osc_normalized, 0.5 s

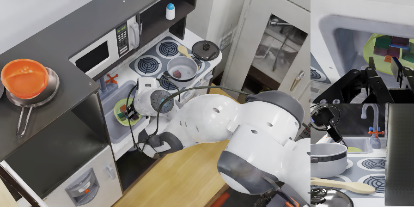R 778 9 1, 57 -15 -81, -3 98 -20, 32. Camera 226 446 1031, 40 -40 -82, -71 -71 0

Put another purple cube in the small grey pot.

[0.002, -0.001, -0.020, 0.004, 0.000, 0.008, 0.29]
